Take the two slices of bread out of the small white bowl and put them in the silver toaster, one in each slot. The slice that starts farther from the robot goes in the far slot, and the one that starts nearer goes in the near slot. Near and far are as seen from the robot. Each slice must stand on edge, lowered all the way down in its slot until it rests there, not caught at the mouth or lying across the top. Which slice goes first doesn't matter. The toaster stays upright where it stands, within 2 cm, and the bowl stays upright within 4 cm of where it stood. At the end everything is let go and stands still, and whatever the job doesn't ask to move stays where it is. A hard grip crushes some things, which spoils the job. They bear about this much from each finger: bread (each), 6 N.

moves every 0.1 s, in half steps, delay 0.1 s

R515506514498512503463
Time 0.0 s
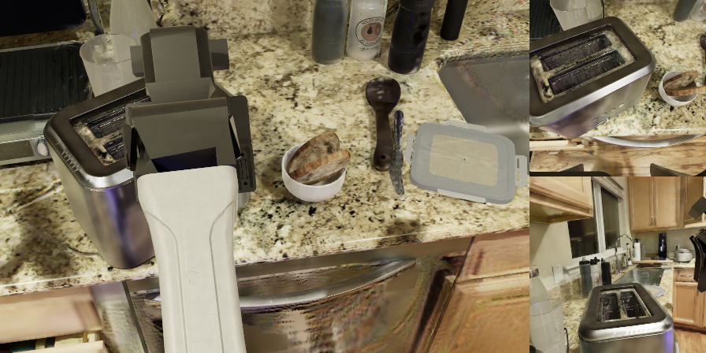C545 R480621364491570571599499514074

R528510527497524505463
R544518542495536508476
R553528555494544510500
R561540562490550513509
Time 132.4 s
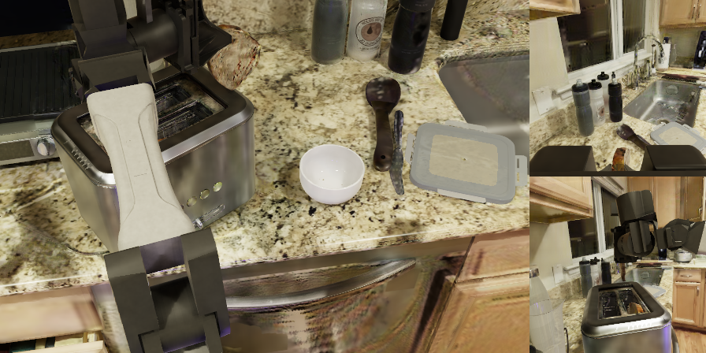C545 R485606422572505569569504427011

R443428462517490506500
R446434462518490509500
R452436463519492512500
R451440465519492512500
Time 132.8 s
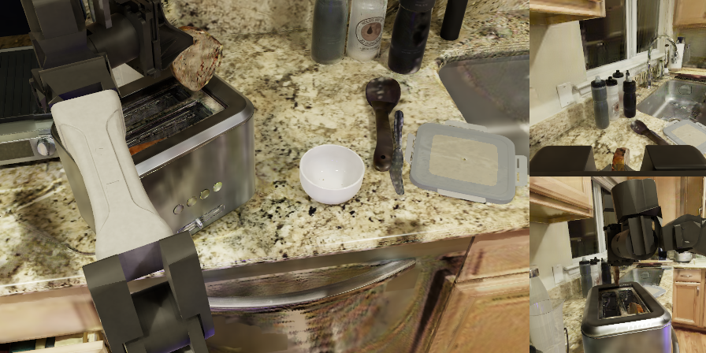C545 R473606420567505574574505433011

R453442466520492513500
R459444467519492512500
R476452471517496511500
R489458472513500510500
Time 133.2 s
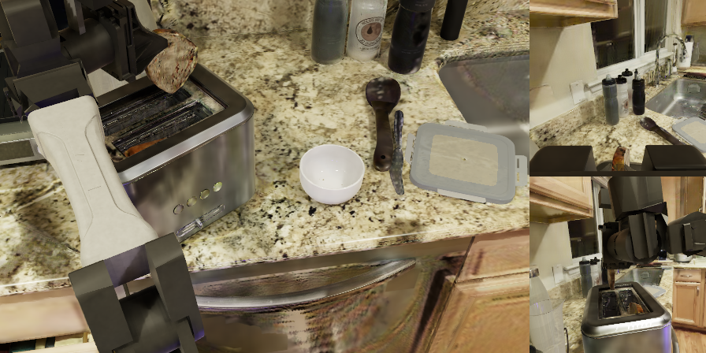C545 R464606419563504577577507437011

R498456473513502510500
R500456474511502509500
R497462475510502506500
R494466475508500505500
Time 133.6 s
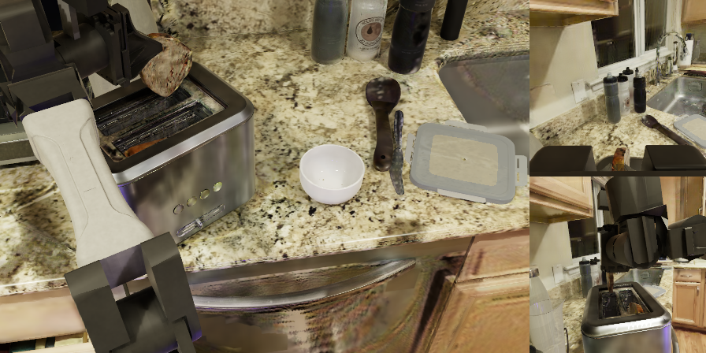C545 R463607419564505577577508436011

R494472475507500504500
R496466476508500505500
R500454477510500506500
R502448478514500508500
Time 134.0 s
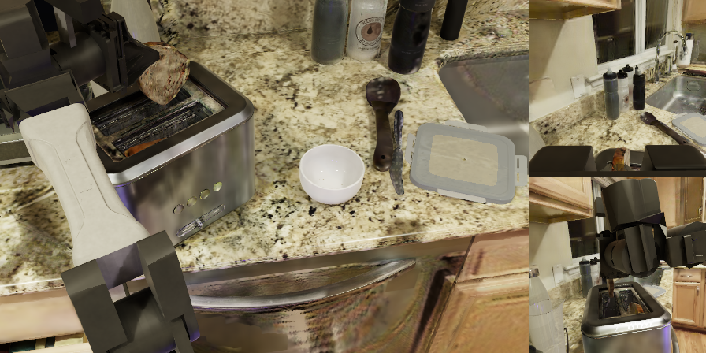C545 R462610418564506577577505436011

R504446479514500508500
R504446479514500508500
R504448479514500508500
R504448479514500508500
R504452482512500507500
R503468488508500505500
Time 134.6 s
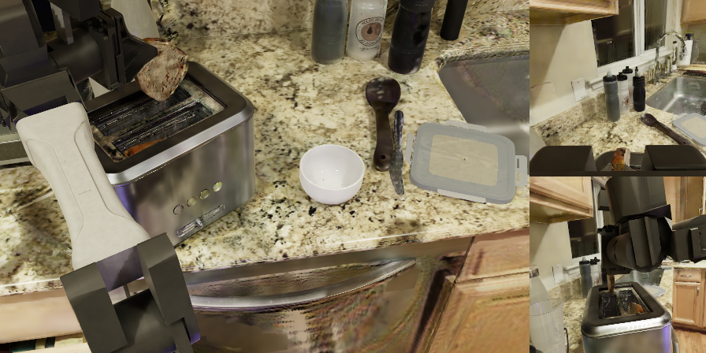C545 R462607416564504577576509436011

R502488497
R498506503
R496512507
R497512505
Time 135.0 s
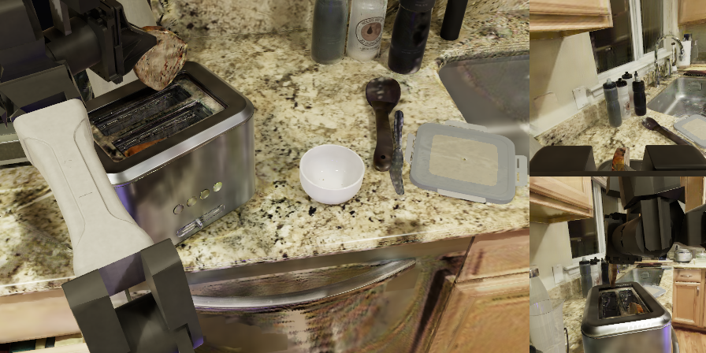C545 R462602415564503577576514436011

R497512505
R497512505
R497512505
R497512505
R497512505
R497512505
R490534508495504504500
R485558509495506508500
R481584507489508507500
R483598501482508503500
R489580498482508498500
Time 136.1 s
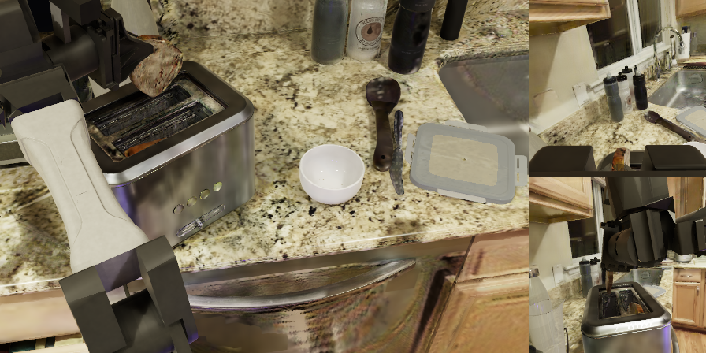C545 R460608416565506576574517435011

R495568497482506498500
R501552494485504498500
R503544492487504499500
R501542494487502499500
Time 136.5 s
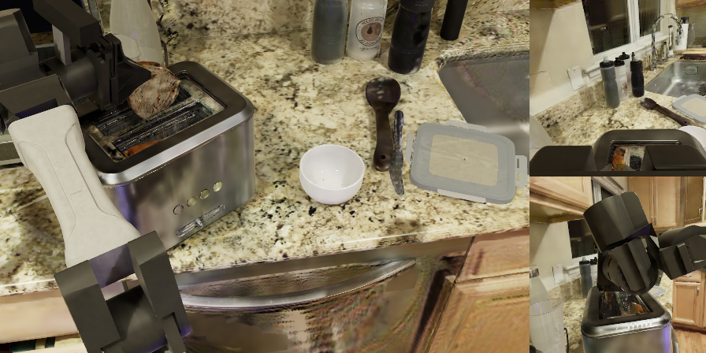C545 R458618417566511574573513433011

R500542496488502497500
R501540498488500497500
R500538500489500498500
R499538502487500499500
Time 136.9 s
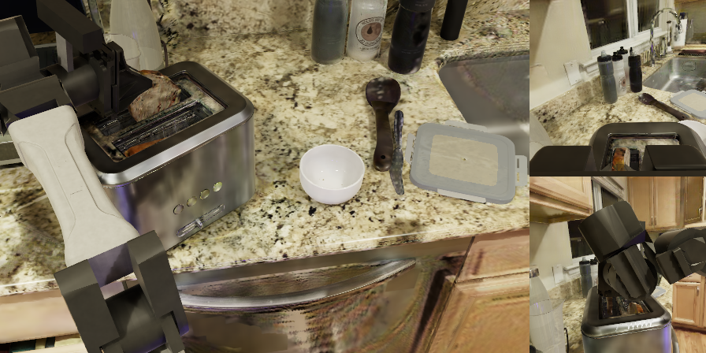C545 R458621417567514573572512432011

R499542502487498499500
R499542502487498499500
R501536498488498497500
R503530499488496497500
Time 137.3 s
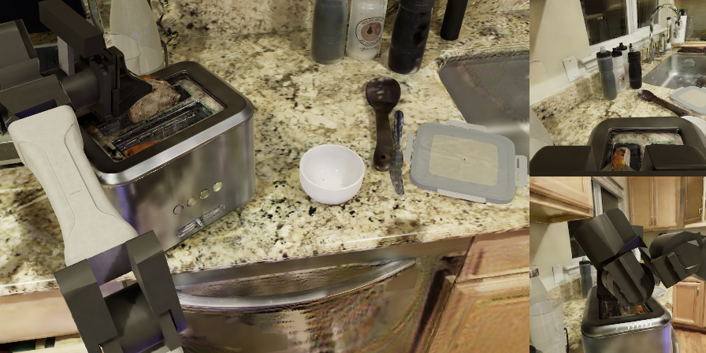C545 R458624417567516573572512431011

R502528501489496498500
R502528501489496498500
R502528501489498495500
R503528499489498495500
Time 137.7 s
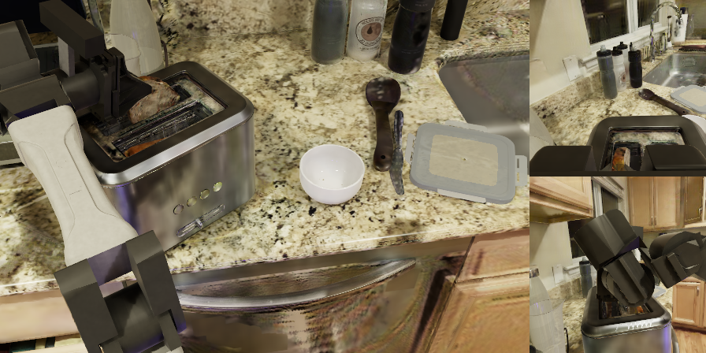C545 R457624417566516573572512432011

R503526499490498496500
R500522500492498497500
R500514500
hold
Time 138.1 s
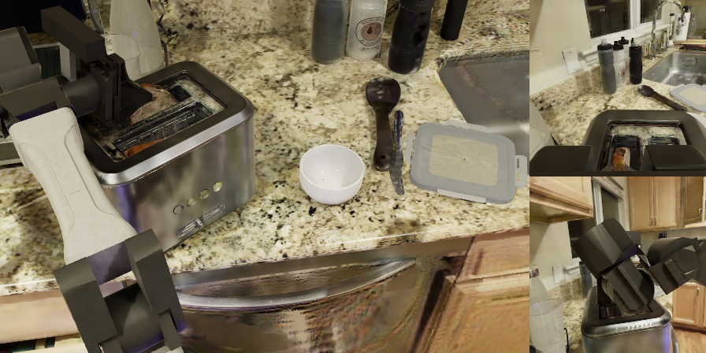C545 R457627417566518573573508432011

hold
hold
hold
R502498501502500501518
R500498500502500501518
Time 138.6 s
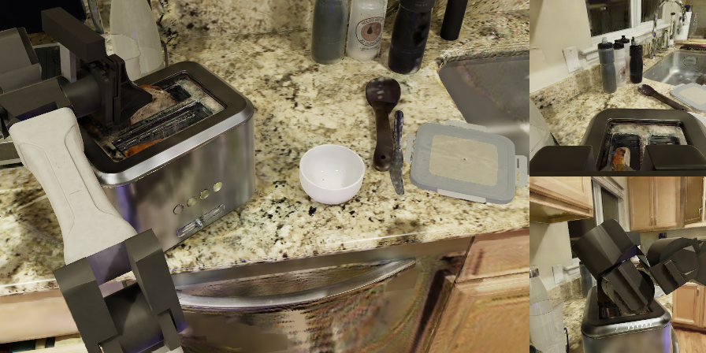C545 R457628417565519573573507433015

R500498500502500501510
R495496504
R494496506
R494496506
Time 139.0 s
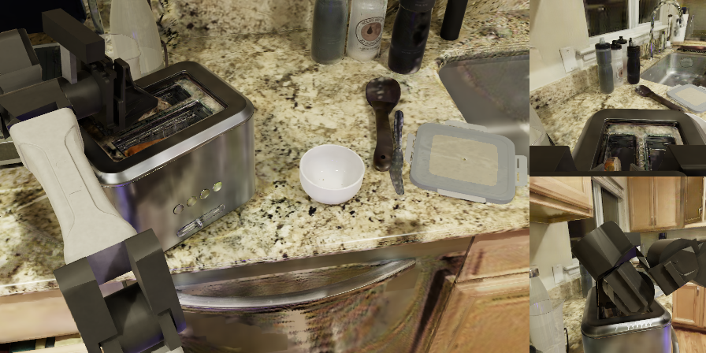C545 R458628416567518572573505431029

R495492504
R495492504
R495492504
R495492504
R495492504
R496492502
R496492502
R496492502
R496492502
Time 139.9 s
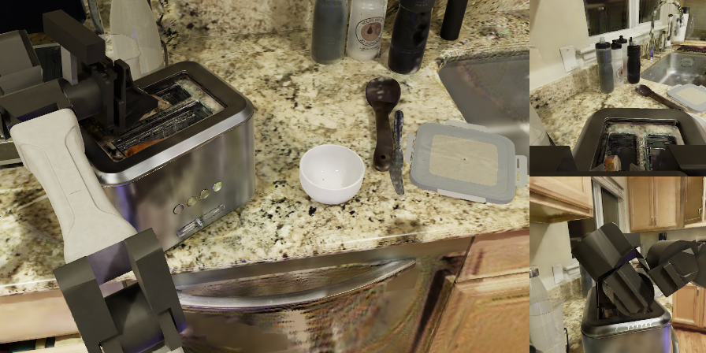C545 R458628416567518572573505431028

R496492502
R496492502
R496492502
R496492502
R498482499
R500472496507500504500
R505450489510500506500
R510428480514500508500
R520400468519500512500
R529372454524502515500
R540362440525504513500
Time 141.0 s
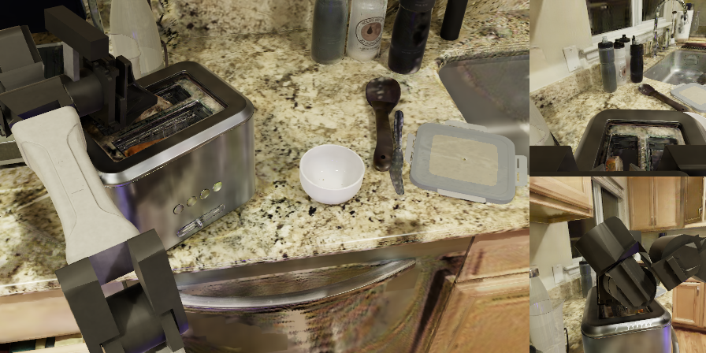C545 R458625416563519575575511434027

R553378427518510504500
R551422433507512497500
R547464444496512491500
R535504463488514485500
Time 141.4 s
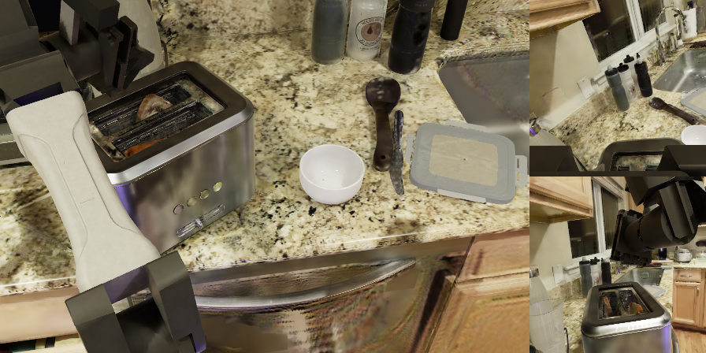C545 R461602409560513579573531440027

R529526473483514482500
R527526476483514482500
R527522476483514482500
R527518476485514483500
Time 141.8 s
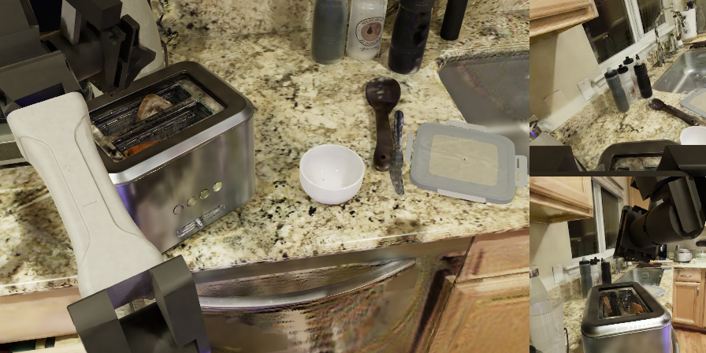C545 R462602408559513579573531440027

R527518476485514483500
R527518476485514483500
R527518476483512485500
R522518481485510486500
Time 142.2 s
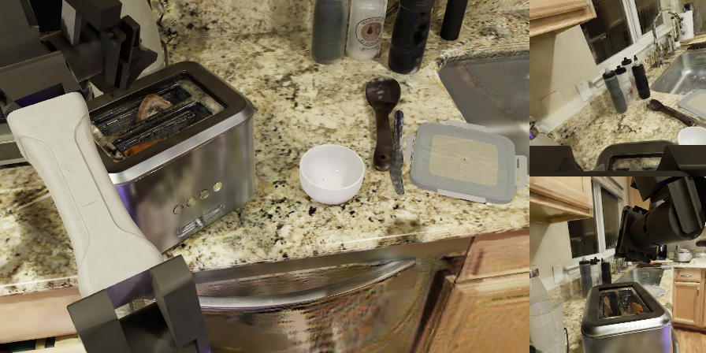C545 R463602407561513578573530438027

R517514485486508489500
R511510490491504492500
R503506495494502494500
R499512502
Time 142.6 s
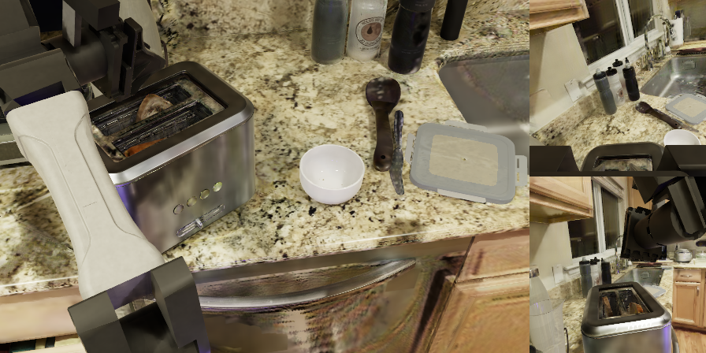C545 R465603405565513575571524434027

R496510502
R495512504
R495510504
R495510504
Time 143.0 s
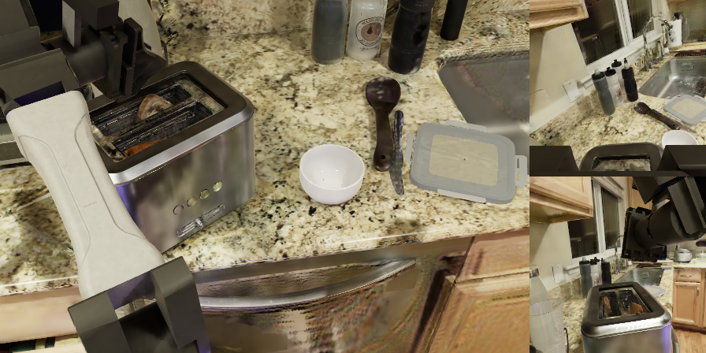C545 R466603404565513575571523434027

R495510504
R495508504
R495504504
R495502504
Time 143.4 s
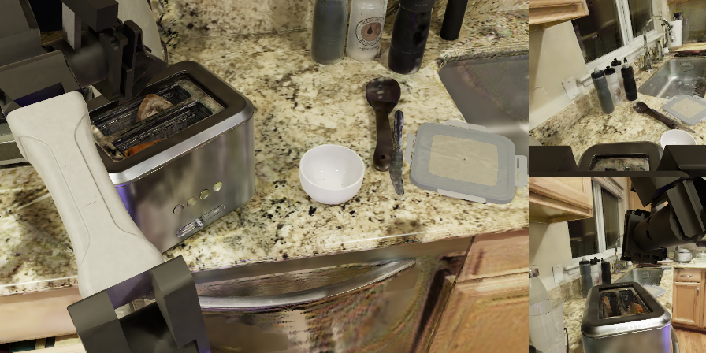C545 R466604404565514574571521433027

R495502504
R498502503
R498502503
R498500503
R498498503
R498496503
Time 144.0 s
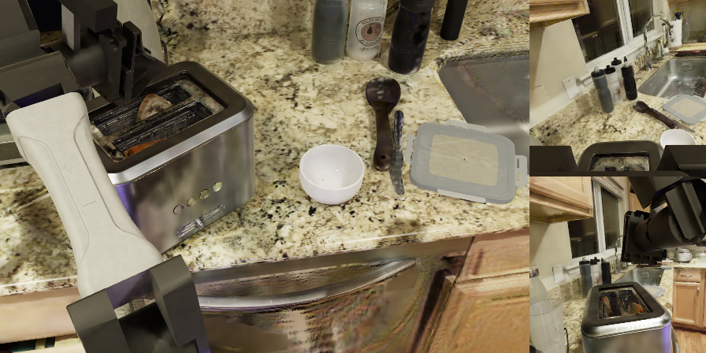C545 R465605405565514574572520433027

R499496502
R499494502
R499494502
R499494502
R499494502
R499494502
R499496502
R500496500
R500496500
hold
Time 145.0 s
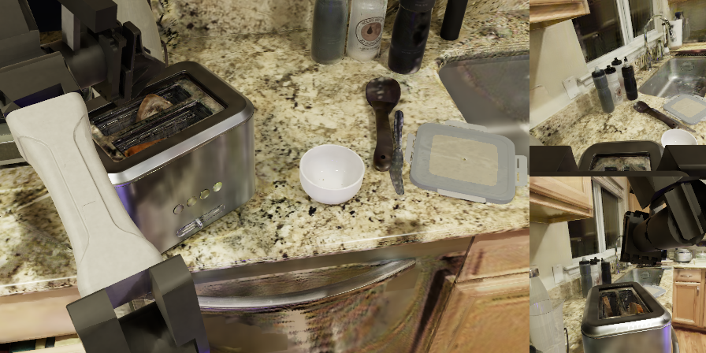C545 R465605405565514575572521433027

hold
hold
hold
hold
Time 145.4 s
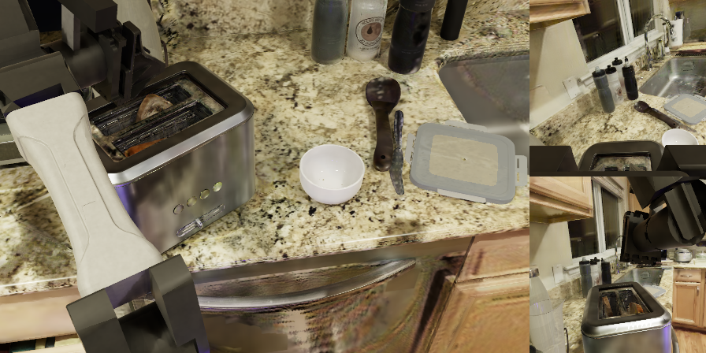C545 R465605405565514575572521434027

done
